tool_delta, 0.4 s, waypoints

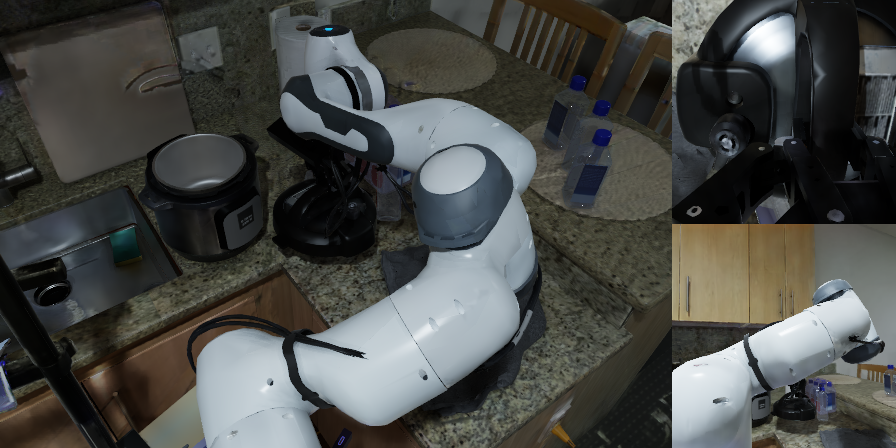R -21 763 875, -2 100 -4, -69 2 73, 30. Camera 1093, 0 70 71, 100 0 0

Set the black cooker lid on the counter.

R497502541498495500470
